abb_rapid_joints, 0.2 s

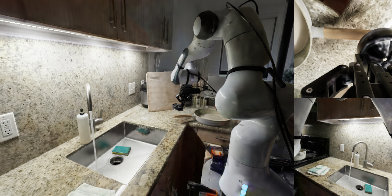R joints -53 25 -7 -115 6 155 -4, 333 -589 143, 12 -24 -96, 86 51 -1, 9. Camera 122 516 474, 42 -88 -25, -90 -43 -1
MoveAbsJ [-53.2,25.0,-7.1,-114.7,5.8,154.8,-4.1], vmax, fine, tool0;
g_MoveTo 8.7;

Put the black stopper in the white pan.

MoveAbsJ [-55.4,26.3,-7.6,-111.2,7.3,151.1,-4.0], vmax, fine, tool0;
g_MoveTo 0.0;
